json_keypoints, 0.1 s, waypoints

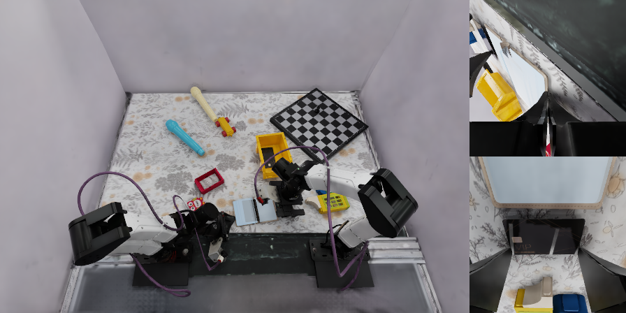R 167 -151 16, -6 20 -98, 99 14 -3, 85. L 111 63 11, 11 -73 -67, -9 66 -74, 0. Camera -195 54 953, 53 0 -85, -1 -100 -1
{"right": {"points": [173.9, -175.1, 133.7, 115.6, -158.4, 17.7, 219.0, -143.7, 14.9]}, "left": {"points": [98.2, 151.3, 91.2, 110.4, 69.8, 3.4, 112.2, 56.5, 18.2]}}

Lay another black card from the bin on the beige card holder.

{"right": {"points": [174.8, -174.0, 130.1, 113.9, -157.2, 13.8, 224.7, -141.4, 11.9]}, "left": {"points": [97.9, 153.2, 89.2, 108.9, 71.3, 1.7, 110.7, 58.1, 16.5]}}
